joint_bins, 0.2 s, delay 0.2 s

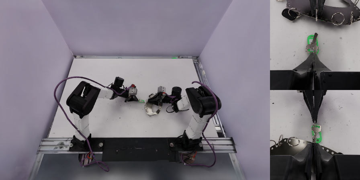R joints 9 110 27 60 -70 -20, 287 -98 52, 15 98 -13, 99 -15 -1, 2. L joints -28 115 56 13 59 43, 303 -7 34, -10 -92 -38, -99 11 -1, 2. Camera -110 11 854, 52 -1 -86, -1 -100 0

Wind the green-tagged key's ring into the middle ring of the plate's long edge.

128 128 128 128 128 128 0 124 131 128 136 125 123 0
